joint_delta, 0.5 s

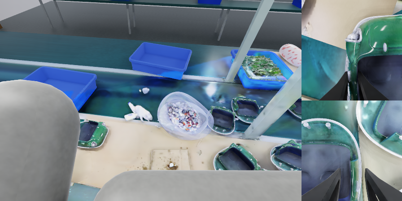R joints -6 89 -77 -59 -6 -66 4, 73 -461 50, 17 55 -82, 97 -22 5, 34. L joints -22 82 -60 -64 8 -41 -34, 288 490 46, 15 -37 -92, -98 -16 -10, 14. Torso joints 664. Base. Camera 62 58 651, 70 0 -72, 0 -100 0

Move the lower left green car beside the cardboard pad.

R500498500500500500500504 L500500500499500501500486 B500500500
